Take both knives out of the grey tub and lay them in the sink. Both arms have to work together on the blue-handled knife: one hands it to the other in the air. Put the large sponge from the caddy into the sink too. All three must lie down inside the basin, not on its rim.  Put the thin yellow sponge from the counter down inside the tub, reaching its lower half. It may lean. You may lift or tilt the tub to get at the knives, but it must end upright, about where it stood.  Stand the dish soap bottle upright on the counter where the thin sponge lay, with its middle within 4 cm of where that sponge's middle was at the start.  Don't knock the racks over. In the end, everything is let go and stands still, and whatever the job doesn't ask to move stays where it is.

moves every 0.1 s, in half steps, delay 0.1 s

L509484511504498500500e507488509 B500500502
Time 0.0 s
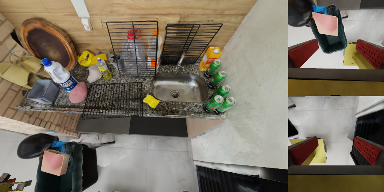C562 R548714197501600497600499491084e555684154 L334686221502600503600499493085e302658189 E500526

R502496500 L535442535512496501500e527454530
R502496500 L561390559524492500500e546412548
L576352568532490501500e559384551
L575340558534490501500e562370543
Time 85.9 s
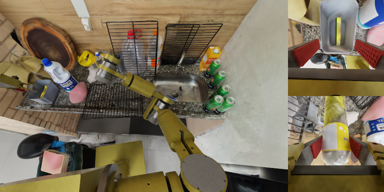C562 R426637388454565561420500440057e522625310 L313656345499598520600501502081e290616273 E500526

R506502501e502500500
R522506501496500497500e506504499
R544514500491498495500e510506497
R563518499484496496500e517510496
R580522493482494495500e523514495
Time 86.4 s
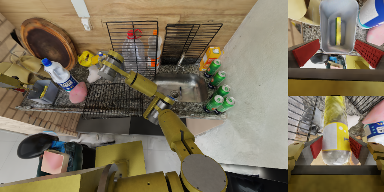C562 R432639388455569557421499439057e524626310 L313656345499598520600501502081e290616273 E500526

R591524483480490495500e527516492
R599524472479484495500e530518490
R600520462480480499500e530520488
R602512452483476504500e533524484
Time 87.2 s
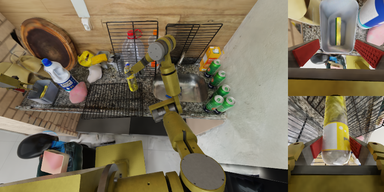C562 R473646369442579521448484416057e536635304 L313656345499598520600501502081e290616273 E500526

R587488426508464515500e525520481
R581486429512466514500e523518481
R574488434516468514500e521516483
R565490439518472513500e516514484
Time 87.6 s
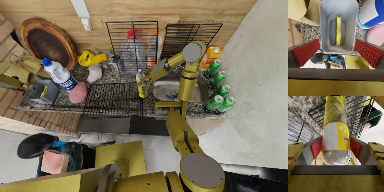C562 R491643352430571508475486404057e541639301 L313656345499598520600501502081e290616273 E500526

R556492447517476510500e512512486
R546496458515480508500e510508489
R533498468513488506500e507508491
R519498482508494503500e505506493
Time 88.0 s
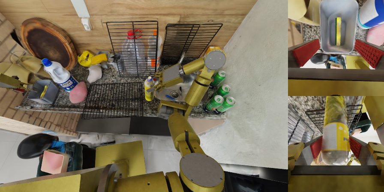C562 R503642342424565504493497400057e544641298 L313656345499598520600501502081e290616273 E500526

R507498493e502500498
hold
hold
hold
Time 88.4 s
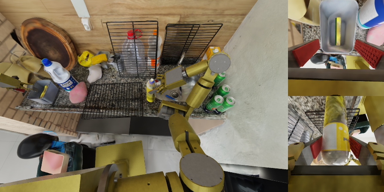C562 R505643340424565503495499400057e545642297 L313656345499598520600501502081e290616273 E500526

hold
R500504500
R500510500
R500518500e525516481
R500524500e532522474
R502530498
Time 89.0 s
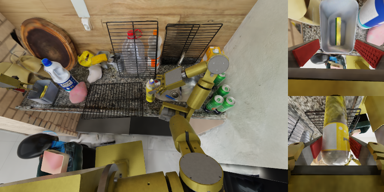C562 R504645340423564504495499400057e546644295 L313656345499598520600501502081e290616273 E500526

R502528500
R500526500
R500528498
R500528498e513516480
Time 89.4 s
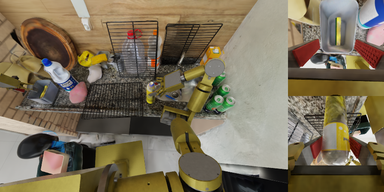C562 R505651340423564504495500400057e549648291 L313656345499598520600501502081e290616273 E500526

R500526500e513514480
R500522500
R500518500
R500512500
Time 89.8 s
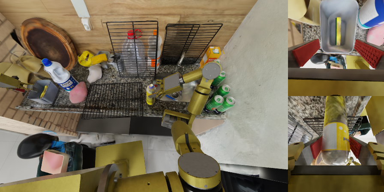C562 R504656340423564504495500400057e550651288 L313656345499598520600501502081e290616273 E500526

R500510498
R500506500
hold
R500498500500500500526
